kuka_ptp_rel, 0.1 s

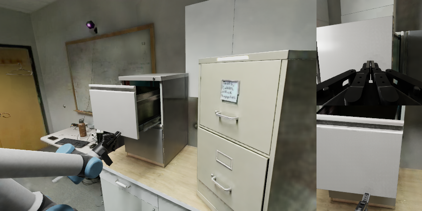R joints -179 -116 147 -56 96 -90, 410 115 378, 90 -9 42, 42 1 -91, 1. Camera -183 -561 739, 81 54 -23, 54 -84 -4

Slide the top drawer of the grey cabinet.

PTP_REL {A1 -0.21, A2 0.45, A3 -0.18, A4 -0.26, A5 -0.19, A6 0.09}
GRIP(0.4)
